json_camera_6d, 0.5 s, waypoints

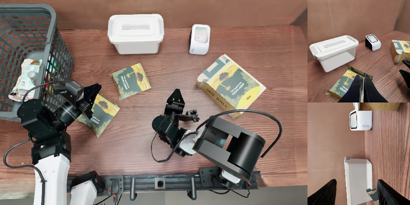R 93 -31 744, 21 -87 45, -5 45 89, 49. L -180 -47 573, 60 -69 39, 80 57 -21, 0. Camera 792, 0 -33 -94
{"right": {"position": [0.093, -0.031, 0.744], "rotation": [0.977, 0.208, -0.052, -0.048, 0.451, 0.891], "gripper": 0.049}, "left": {"position": [-0.180, -0.047, 0.573], "rotation": [0.077, -0.442, -0.894, 0.796, 0.568, -0.212], "gripper": 0.000}}

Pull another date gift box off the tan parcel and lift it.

{"right": {"position": [0.179, -0.076, 0.760], "rotation": [0.767, 0.601, -0.222, -0.001, 0.347, 0.938], "gripper": 0.052}, "left": {"position": [-0.180, -0.047, 0.573], "rotation": [0.077, -0.442, -0.894, 0.795, 0.568, -0.213], "gripper": 0.000}}
